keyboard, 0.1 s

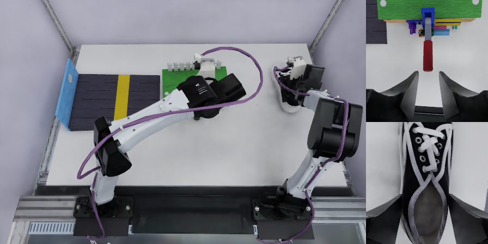R 426 895 632, 4 66 75, 97 -21 13, 68. L 44 720 454, -4 72 69, 100 1 5, 32. Camera 955, -2 88 48, 100 2 0

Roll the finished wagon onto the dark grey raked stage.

R> x23 L> x1
